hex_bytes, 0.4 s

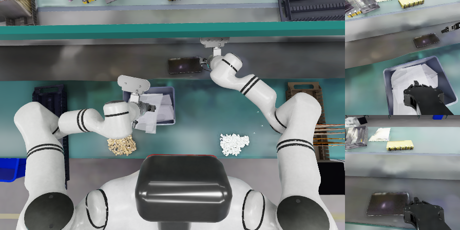R 140 783 352, -3 88 48, 100 -1 7, 0. L -124 733 132, 6 96 26, 98 0 -21, 0. Camera 822, -2 99 12, 100 2 0

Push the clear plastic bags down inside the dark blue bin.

800800800800800800FFF7B6802929800800800FFF
